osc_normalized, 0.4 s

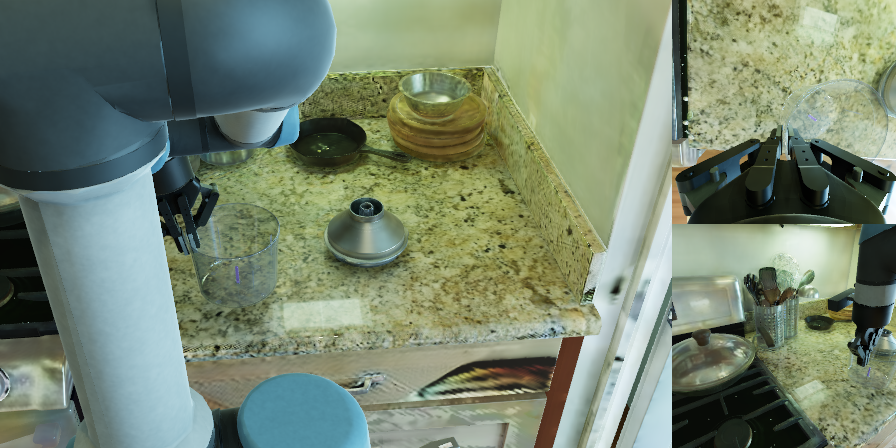R 413 164 117, 3 -14 -99, 20 -97 15, 6. Camera -421 -6 763, 80 -4 -60, -5 -100 0

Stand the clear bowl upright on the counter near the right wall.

[0.230, -0.569, 0.363, 0.001, 0.006, -0.197, 1.00]
